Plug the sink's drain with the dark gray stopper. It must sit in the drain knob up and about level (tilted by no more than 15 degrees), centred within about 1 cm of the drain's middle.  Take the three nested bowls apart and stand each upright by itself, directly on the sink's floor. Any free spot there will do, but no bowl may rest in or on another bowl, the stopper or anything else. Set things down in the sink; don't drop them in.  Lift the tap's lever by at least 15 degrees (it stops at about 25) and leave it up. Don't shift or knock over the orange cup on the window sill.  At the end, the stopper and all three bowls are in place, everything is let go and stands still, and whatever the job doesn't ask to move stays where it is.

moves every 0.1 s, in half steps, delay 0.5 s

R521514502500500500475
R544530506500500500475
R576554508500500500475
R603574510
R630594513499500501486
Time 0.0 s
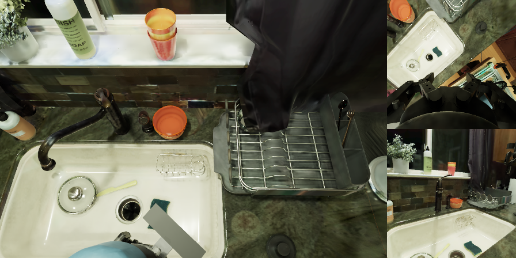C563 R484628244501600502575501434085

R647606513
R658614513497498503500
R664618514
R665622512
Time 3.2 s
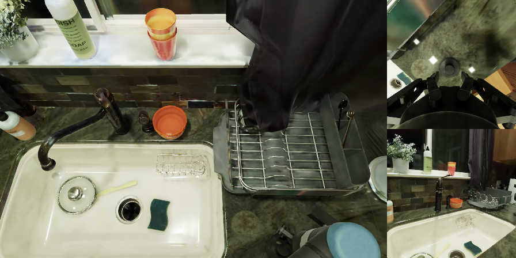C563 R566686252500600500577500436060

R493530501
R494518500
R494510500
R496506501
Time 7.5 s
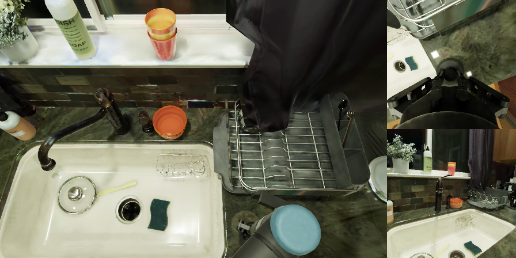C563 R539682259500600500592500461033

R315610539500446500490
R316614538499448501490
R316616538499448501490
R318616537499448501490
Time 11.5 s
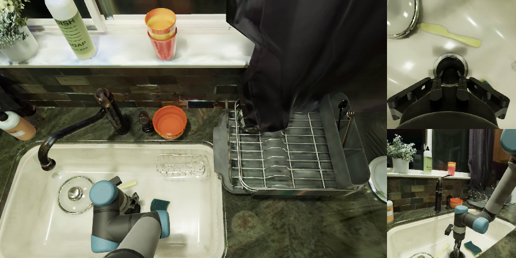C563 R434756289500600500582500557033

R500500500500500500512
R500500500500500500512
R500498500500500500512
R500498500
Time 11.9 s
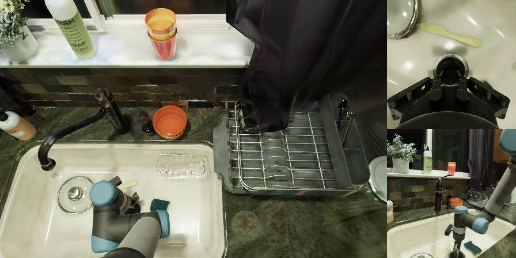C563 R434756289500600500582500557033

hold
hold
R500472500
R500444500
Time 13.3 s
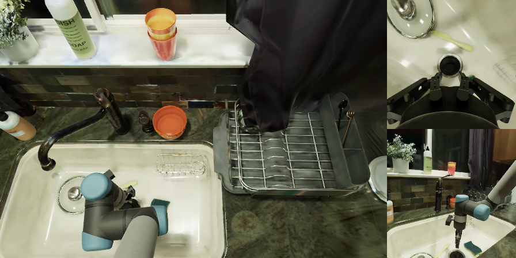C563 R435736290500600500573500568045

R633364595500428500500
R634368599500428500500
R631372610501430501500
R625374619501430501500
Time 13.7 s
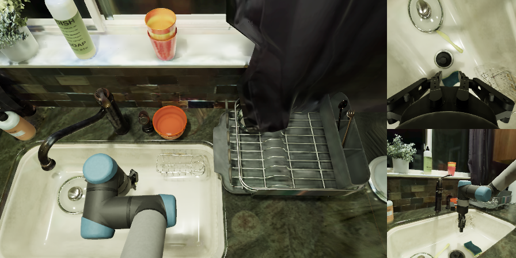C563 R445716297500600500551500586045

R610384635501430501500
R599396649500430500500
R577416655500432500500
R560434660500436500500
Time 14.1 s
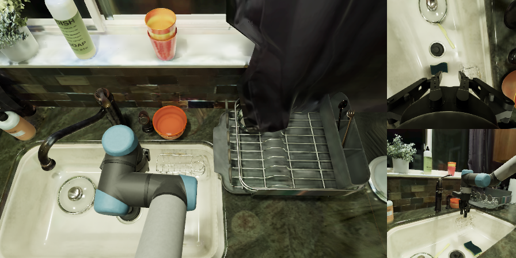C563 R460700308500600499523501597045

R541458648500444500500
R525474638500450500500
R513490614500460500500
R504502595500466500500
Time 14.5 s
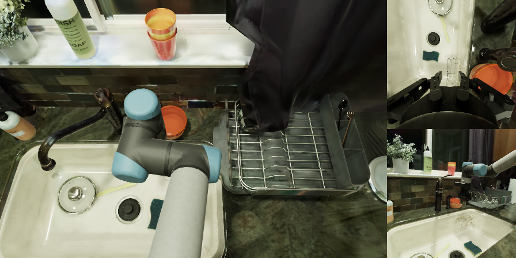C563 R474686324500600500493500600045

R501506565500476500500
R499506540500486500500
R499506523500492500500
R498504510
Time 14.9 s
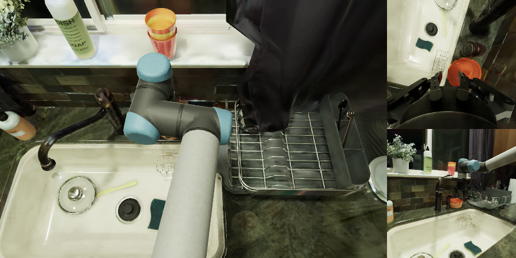C563 R479680343500600500469500595045

R498504504
hold
hold
hold
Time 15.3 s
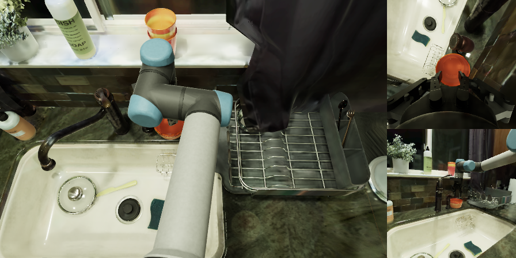C563 R480679352500600500459500591045

hold
R501526504
R500552508
R500574511
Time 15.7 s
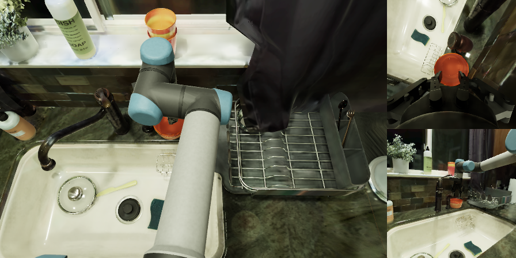C563 R479680353500600500458500591045

R498590510
R498586507
R500578503
R500556500
R500538500
R501522499
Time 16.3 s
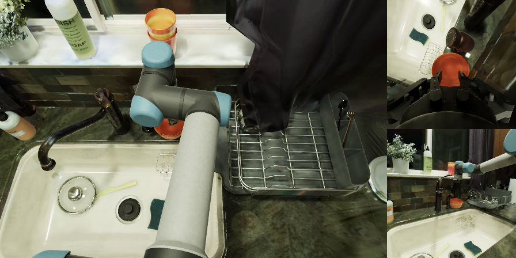C563 R479685354500600500458500591045

R500512497
R500508497
R500504497
hold
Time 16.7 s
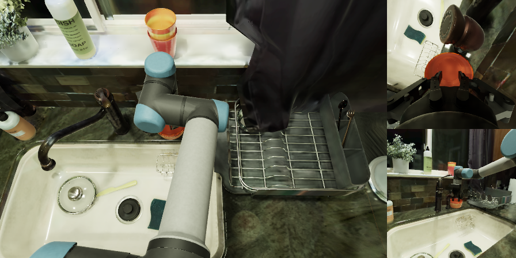C563 R479694354500600500458500591045

hold
hold
R500500500500500500540
R501498501500500500540
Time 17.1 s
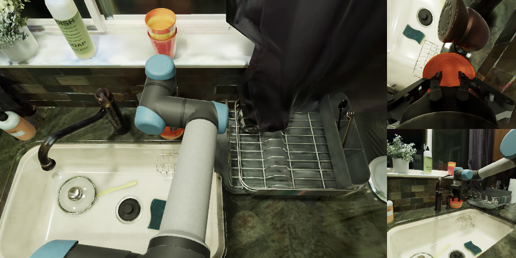C563 R479696354500600500458500591045

R501498501500500500540
R501498501500500500540
R501498501500500500530
R501498501500500500515
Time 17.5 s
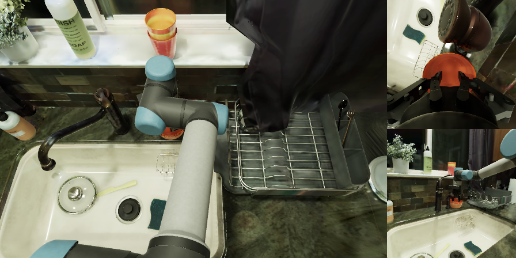C563 R479696354500600500458500591045

R501498501500500500514
R500498500500500500514
R500500500500500500514
R500500500500500500514
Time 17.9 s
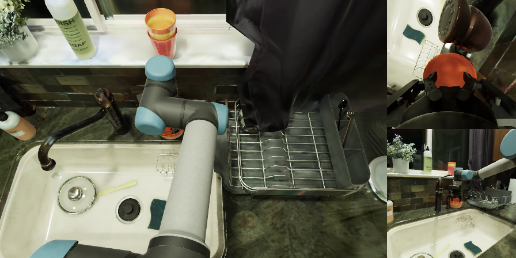C563 R479696354500600500458500591071

R500500500500500500514
R500474500500500500514
R500446500500500500514
R514410492500494500514
R529378484500486500514
R562372458500478500514
R591378434501472499514
R592428394501470499514
R582480362501468499514
R559532341501466499514
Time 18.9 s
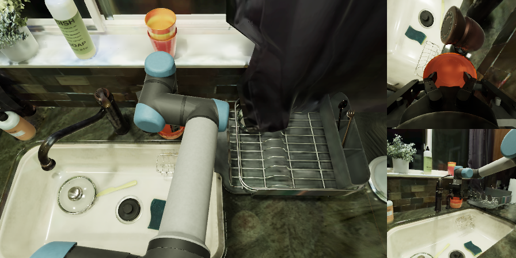C563 R480691354500600500457500590071

R535570330500466500514
R517596328500466500514
R505612328500466500514
R495622331500466500514
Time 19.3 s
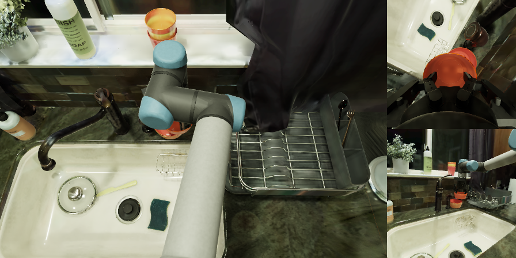C563 R488678347500600500448500585071

R490630334501466499514
R488638341501466499514
R486646348501466499514
R487658367501466499514
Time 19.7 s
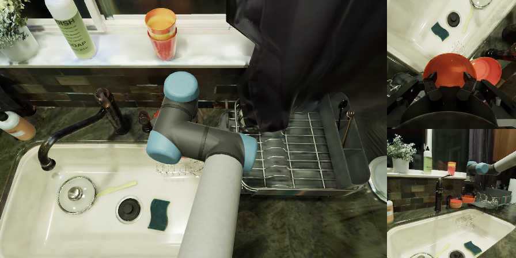C563 R494685328500600499437500577071

R487668384500466500514
R490676428500466500514
R491684464500466500514
R494676500500468500514
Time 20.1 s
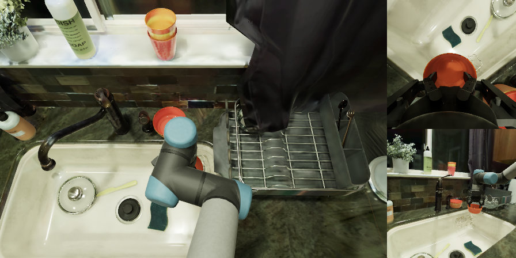C563 R493701308500600499426500568071

R496664525500470500514
R496642534500476500514
R496622537500482500514
R496596531500488500514
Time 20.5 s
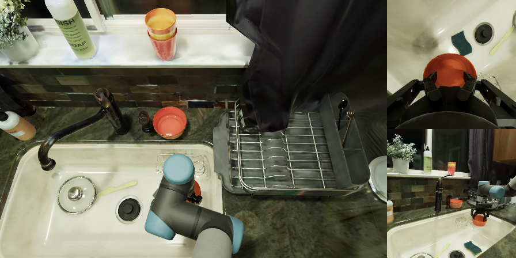C563 R492721295500600500417500556071

R496576523500492500514
R498550516500496500514
R497530508500498500514
R497516506500498500514
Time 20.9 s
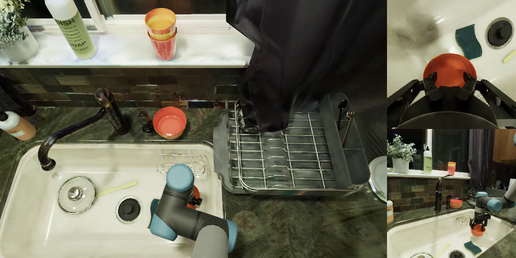C563 R491741297500600500411500546071

R497506503501500499514
R497502503503500500514
R499500501503500500514
R497500500500500500514
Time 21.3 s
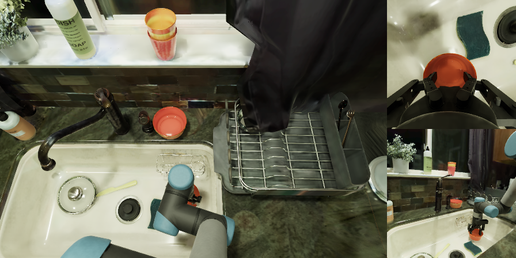C563 R491751300500600499410500543071

R497500497500500500496
hold
hold
hold
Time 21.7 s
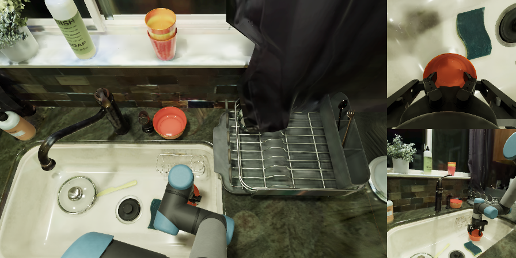C563 R491752300500600500410500543071

hold
hold
hold
hold
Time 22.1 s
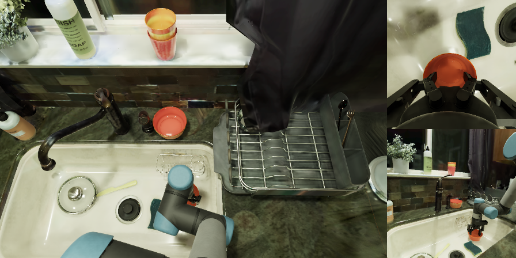C563 R491752300500600500409500542071

R501472501500500500478
R501444501500500500478
R501400501500508500478
R501366501500514500490
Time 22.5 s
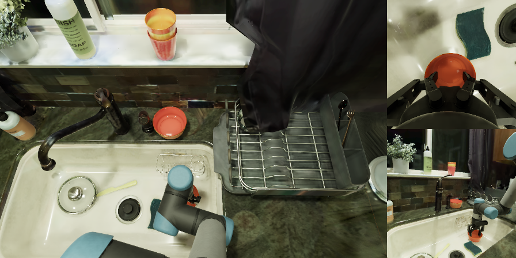C563 R491753300500600500409500543067

R498336513500526500488
R495316524500534500500
R490306545500538500500
R488302563500542500500
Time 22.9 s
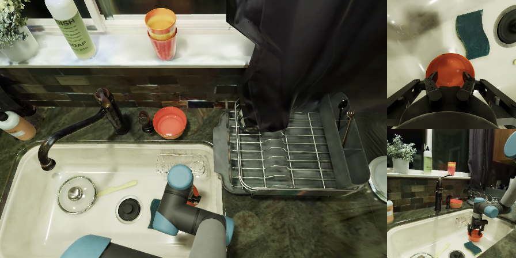C563 R491750300500600500410500543062

R483304582501544499500
R480306593501544499500
R477312607501544499500
R475316617503544500500
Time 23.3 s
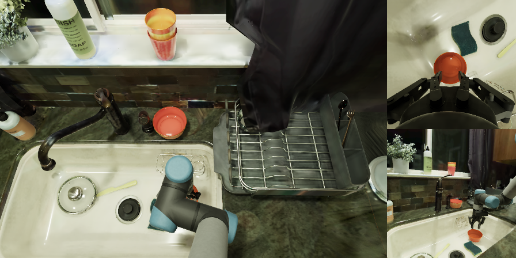C563 R491732301500600499414500551045

R472332634503544500500
R468346648503544500500
R464382657500542500500
R462414664500540500500
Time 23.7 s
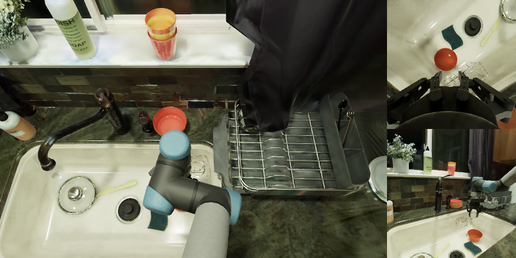C563 R489710310500600499424500565045

R464448655500536500500
R466474645500532500500
R472494619500526500500
R478506600500522500500
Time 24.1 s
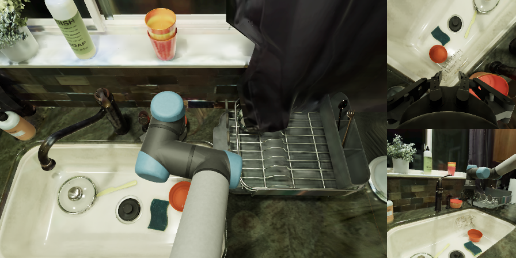C563 R486689325500600500438500578045

R485510569500516500500
R492508544500510500500
R495506524
R498504513
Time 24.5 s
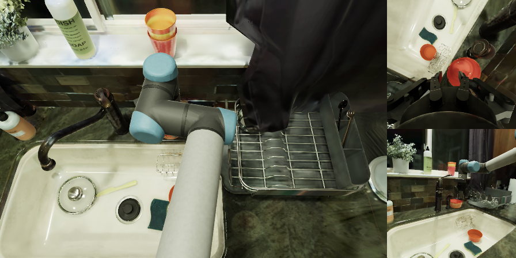C563 R482681344500600500451500587045

R498504507
R498504504
hold
hold
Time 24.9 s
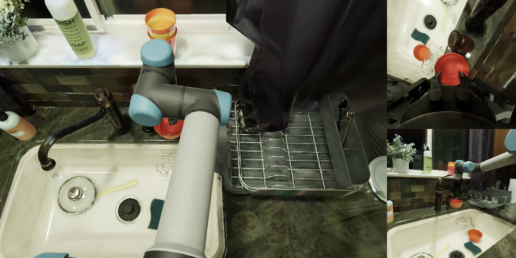C563 R479682353500600500457500590045

hold
hold
hold
hold
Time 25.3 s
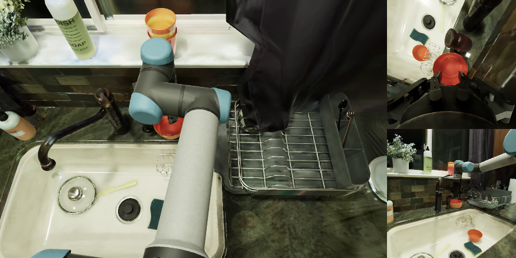C563 R479682354500600500458500591045

R501524499
R501552499
R501576499
R501592499
R501588499
R501580499
R500558497
R500538497
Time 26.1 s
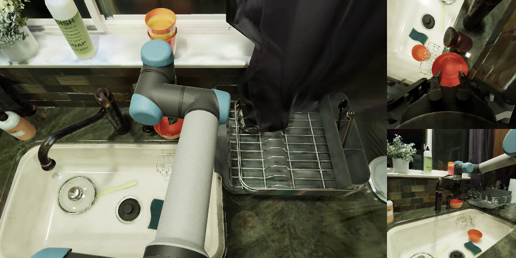C563 R479684354500600500458500591045

R500522497
R500514497
R500508497
R501506499
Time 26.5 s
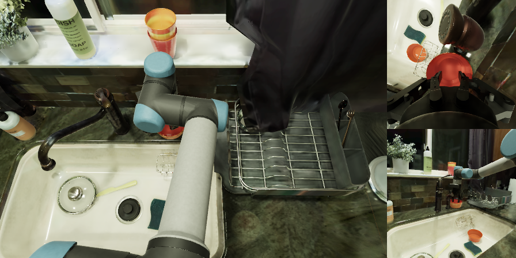C563 R479694355500600500458500591045

hold
hold
hold
R500498500500500500540
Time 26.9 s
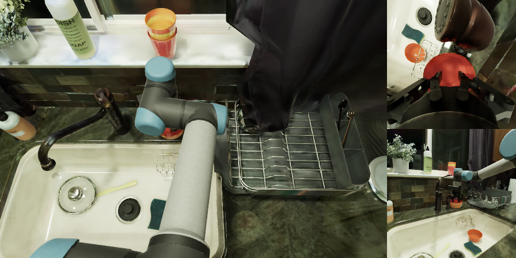C563 R479698354500600500458500591045

R500498500500500500540
R500498500500500500540
R500498500500500500540
R500498500500500500530
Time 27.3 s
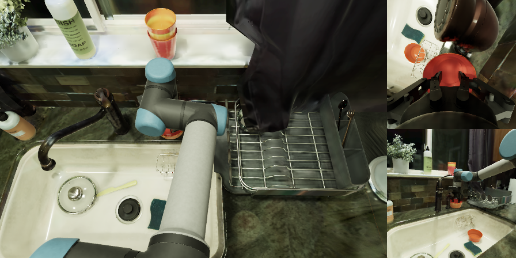C563 R479698354500600500458500591045

R500498500500500500516
R500498500500500500515
R500470500500500500515
R501442501500500500515
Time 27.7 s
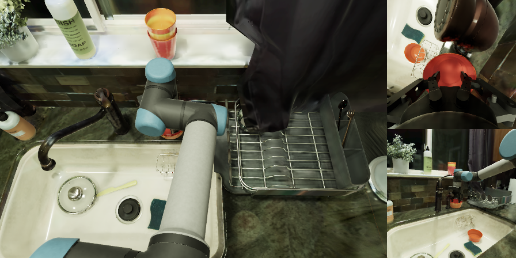C563 R479698354500600500458500591062

R514406495500500500515
R529378487501500501515
R569380463503500500515
R604390438503500500515
R608430399503500500515
